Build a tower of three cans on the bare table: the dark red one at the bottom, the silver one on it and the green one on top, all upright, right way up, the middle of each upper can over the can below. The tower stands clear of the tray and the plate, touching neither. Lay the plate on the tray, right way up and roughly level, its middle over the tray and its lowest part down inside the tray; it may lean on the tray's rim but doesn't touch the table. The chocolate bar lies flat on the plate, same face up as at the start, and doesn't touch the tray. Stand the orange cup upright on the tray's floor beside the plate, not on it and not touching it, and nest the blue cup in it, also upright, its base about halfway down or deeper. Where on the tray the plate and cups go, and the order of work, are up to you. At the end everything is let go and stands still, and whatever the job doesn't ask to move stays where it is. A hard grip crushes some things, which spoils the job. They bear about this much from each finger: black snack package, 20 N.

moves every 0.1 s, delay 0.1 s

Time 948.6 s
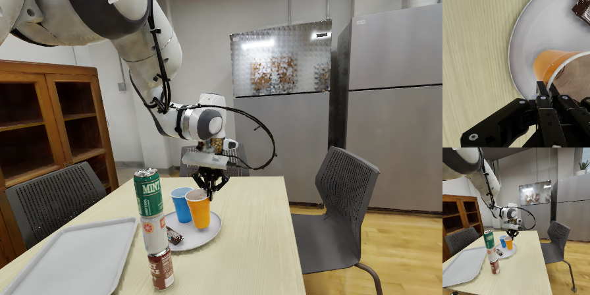C513 R483586437489599505404488525005e451464336

R497431493
R497449492
R497469492
R496485492498502501495
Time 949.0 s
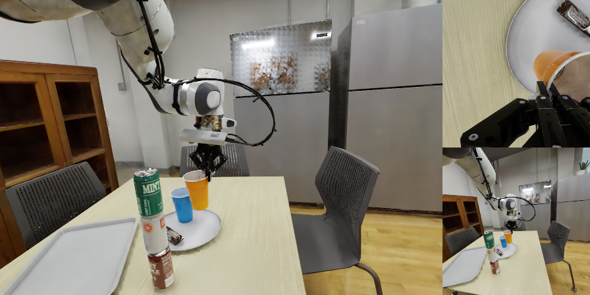C513 R483570437489599505404488524005e448459332

R496494492497502502495
R496495493497502502495
R496495493498502501495
R497494495
